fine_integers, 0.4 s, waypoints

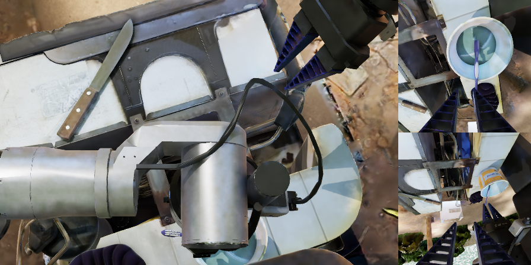R 390 -169 234, -25 60 -76, -97 -15 20, 31. L 246 -3 140, 1 2 -100, -98 20 -1, 26. Camera 138 22 1011, 25 -7 -96, -26 -97 0
38970,-16909,23354,-19889,18250,9126,3083,24560,-286,13990,-19805,24144,131,2558

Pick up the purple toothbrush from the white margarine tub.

41352,-16545,24392,-18383,19445,9795,3194,22079,-770,13289,-19308,24541,293,2459
